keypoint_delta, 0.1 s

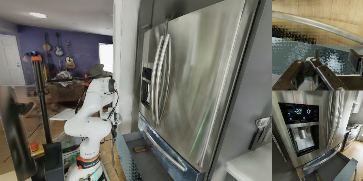R -176 838 1074, 13 98 -16, -43 20 88, 55. Camera 600, 2 26 97, 100 -7 0

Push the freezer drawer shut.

R447544495494497493488500479
